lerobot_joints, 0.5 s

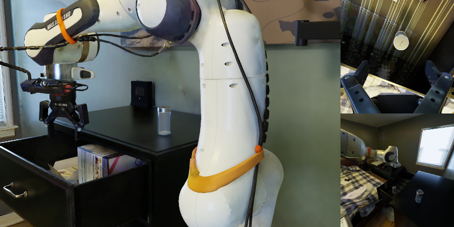R joints 9 4 -7 -107 0 113 65, 585 16 28, 1 0 -100, -90 -43 -1, 88. Camera -349 500 303, 70 -68 -20, -70 -72 0
{"j1.pos": 8.8, "j2.pos": 3.6, "j3.pos": -7.3, "j4.pos": -107.3, "j5.pos": -0.1, "j6.pos": 112.5, "j7.pos": 65.0, "grip.pos": 100}

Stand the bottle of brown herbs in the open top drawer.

{"j1.pos": 8.8, "j2.pos": 3.4, "j3.pos": -7.3, "j4.pos": -107.4, "j5.pos": -0.7, "j6.pos": 111.8, "j7.pos": 65.2, "grip.pos": 100}
